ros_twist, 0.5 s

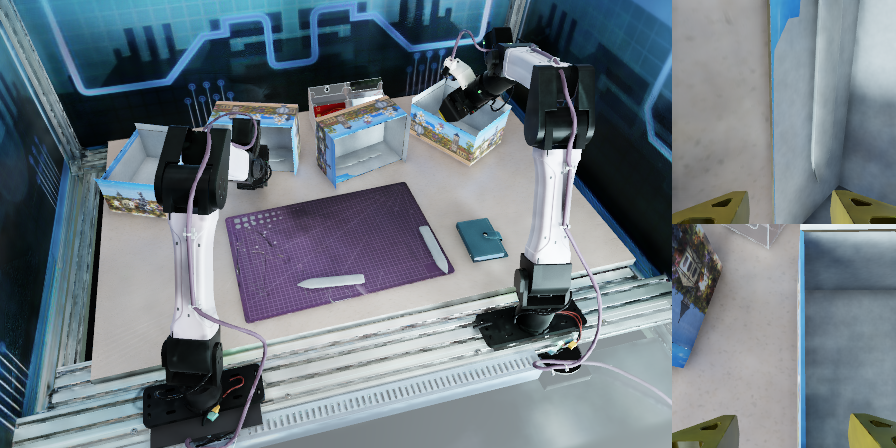R 519 -337 127, 51 34 -79, 54 -84 -2, 43. L 532 131 40, 73 -21 -65, 62 -21 76, 33. Camera -438 176 856, 67 -16 -73, -24 -97 -1

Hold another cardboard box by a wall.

right_twist: {linear: {x: 0.025, y: 0.016, z: -0.063}, angular: {x: -0.01, y: 0.01, z: -0.01}}
right_gripper: {position: 0.044}
left_twist: {linear: {x: -0.083, y: 0.026, z: 0.038}, angular: {x: 0.01, y: -0.01, z: -0.01}}
left_gripper: {position: 0.034}
